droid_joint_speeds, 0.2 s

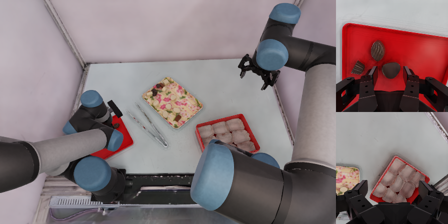R joints -205 -116 117 -89 -90 19, 326 -311 312, -3 1 -100, -69 -72 1, 85. L joints -206 -105 158 -143 -90 26, 261 327 33, 0 1 -100, -79 -61 0, 43. Camera -189 2 960, 51 3 -86, -1 -100 -4

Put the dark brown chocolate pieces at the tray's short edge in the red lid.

[0.00, 0.00, 0.00, 0.00, 0.00, 0.00, 0.00, 0.00, -0.06, -0.02, 0.08, 0.00, 0.00, 0.49]
